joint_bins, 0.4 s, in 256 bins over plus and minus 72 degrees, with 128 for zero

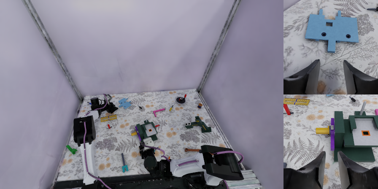R joints 78 96 38 41 62 13, 218 35 127, 95 27 -13, 28 -96 1, 24. L joints 6 142 100 10 55 23, 600 240 35, 57 -77 -30, -79 -61 6, 42. Camera -95 53 879, 70 -5 -72, -9 -100 -2

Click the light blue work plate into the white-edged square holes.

128 128 128 128 128 128 69 128 128 128 129 128 128 121
